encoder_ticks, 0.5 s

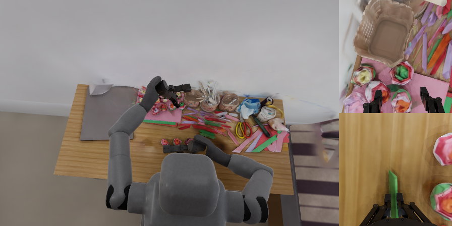R joints 32 30 -76 -101 -7 51 48, 253 18 16, -4 34 -94, 99 12 1, 10. L joints -65 14 74 -44 -19 35 -54, 574 44 98, 15 -41 -90, -95 -32 0, 61. Camera 8 59 1328, 37 2 -93, 9 -100 1
2416,2385,1185,902,1973,2625,2591,10,1312,2208,2887,1547,1832,2447,1439,61

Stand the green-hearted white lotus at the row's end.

2405,2374,1196,910,1952,2627,2605,24,1312,2208,2887,1547,1832,2447,1439,62
